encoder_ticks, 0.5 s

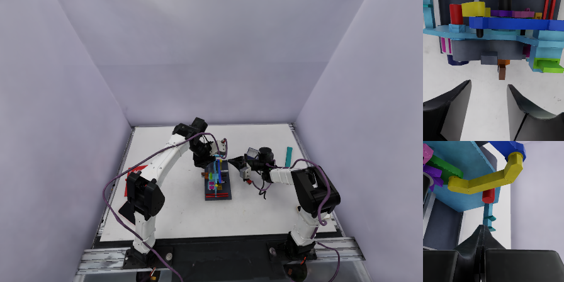R joints 12 110 49 35 -67 -83, 395 -72 123, 15 98 -15, 52 5 85, 0. L joints -29 118 118 -75 25 58, 360 56 183, 0 -48 -88, -100 0 0, 44. Camera -55 41 878, 62 -2 -79, -4 -100 0
2186,3294,2608,2451,1283,1109,0,1714,3395,3388,1199,2337,2705,44

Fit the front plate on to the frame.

2153,3204,2625,2313,1404,1260,0,1776,3370,3367,1229,2336,2675,45
